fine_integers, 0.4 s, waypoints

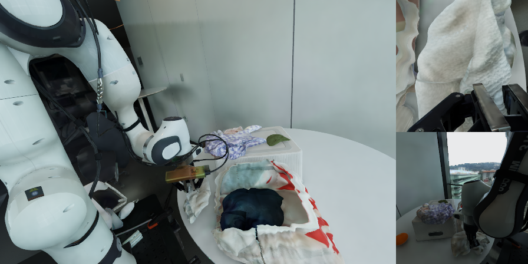R 329 133 60, -2 0 -100, -89 45 1, 24. Camera 190 -397 564, 37 84 -39, 86 -47 -20
32914,13305,6006,16375,-26620,-96,2402

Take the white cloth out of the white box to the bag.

33399,13191,4281,16226,-26941,63,4
